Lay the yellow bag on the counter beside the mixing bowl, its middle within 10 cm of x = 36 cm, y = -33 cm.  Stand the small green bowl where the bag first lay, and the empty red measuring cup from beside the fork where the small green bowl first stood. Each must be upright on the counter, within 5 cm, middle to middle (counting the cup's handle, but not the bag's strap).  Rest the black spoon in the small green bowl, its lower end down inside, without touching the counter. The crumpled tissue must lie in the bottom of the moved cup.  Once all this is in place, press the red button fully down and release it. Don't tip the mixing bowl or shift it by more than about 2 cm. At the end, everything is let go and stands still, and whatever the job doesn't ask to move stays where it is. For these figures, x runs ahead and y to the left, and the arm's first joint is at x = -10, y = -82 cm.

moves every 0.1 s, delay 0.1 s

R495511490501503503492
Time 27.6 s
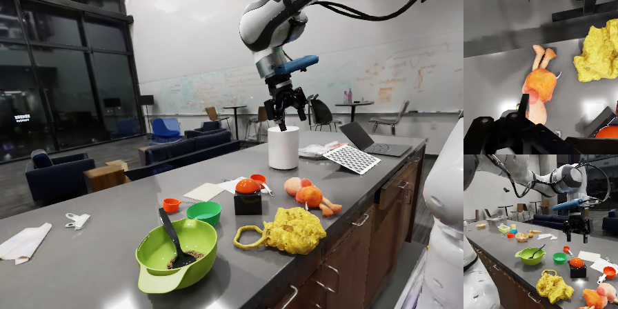C515 R549528426532594491419523446088e590453331

R490522480502507507492
R482539465504512512479
R477549452506516515486
R476556443508518517476
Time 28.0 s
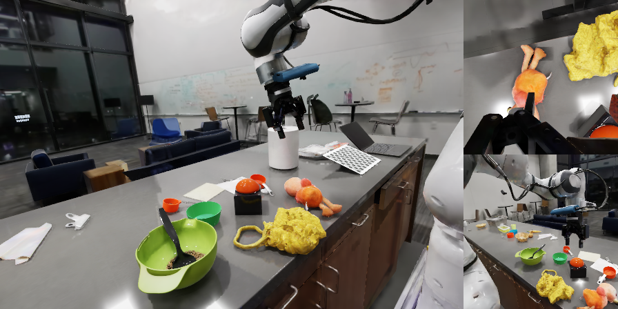C515 R545535422526596489414518452073e591453329

R477559439510518517486
R481559442510517516479
R484558446510516514488
R489556458509513512487
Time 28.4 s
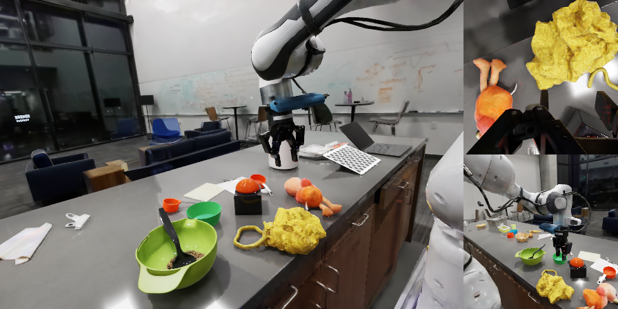C515 R537553408510599493406507467050e598453319

R492555468507511509494
R495537480505507507500
R497520488503505504500
R497505494502503503500
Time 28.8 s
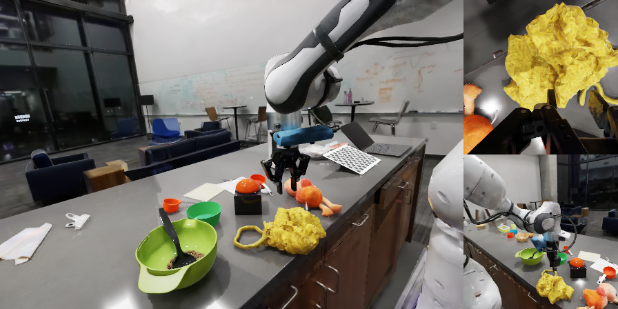C515 R536570399503600498403502476040e601455313

R496498497502503503500
R496496498502502503500
R496497497501502502500
R498498497
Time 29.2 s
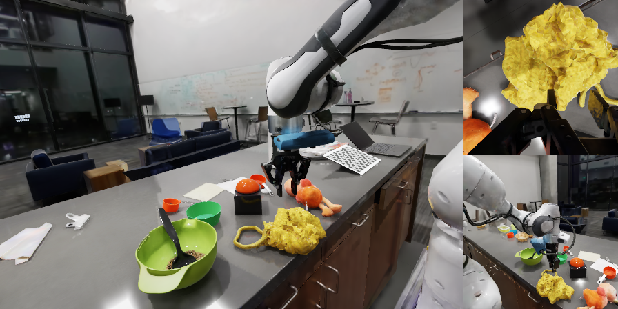C515 R535570399501600499403501478040e602455313

R499499497
R499500498
R500500500
hold
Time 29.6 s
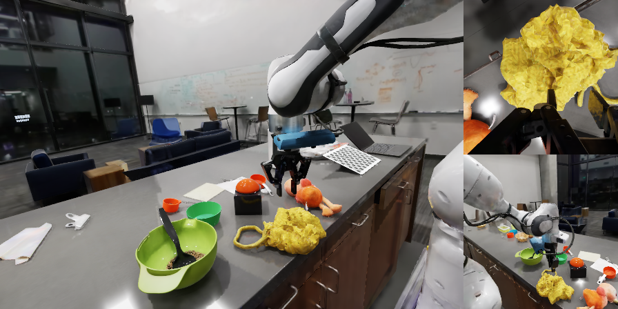C515 R535569398500600500402500479040e602455311

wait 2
R499513501
R499526501
R499538501
R499546501
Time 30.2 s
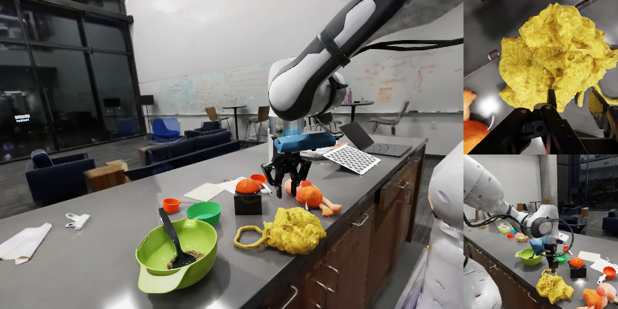C515 R535572398500600501402500479040e602455312

R498545501
R498543501
R497536501
R497530501
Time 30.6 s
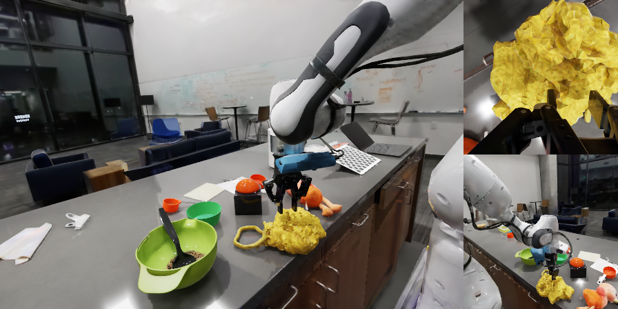C515 R535584398500600501402500479040e597453319

R497520502
R497512502
R497506501
R497503501
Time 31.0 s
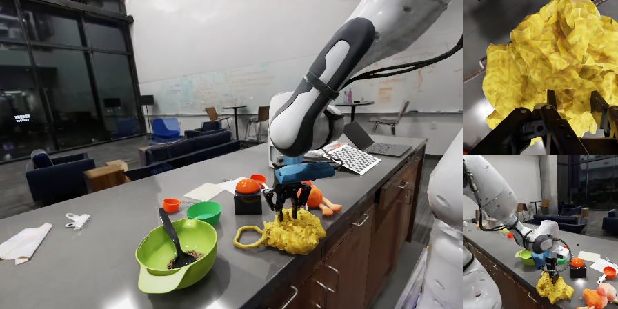C515 R535589398500600500402500479040e593453323

R497502501
R498502501
R498502502
R498501502
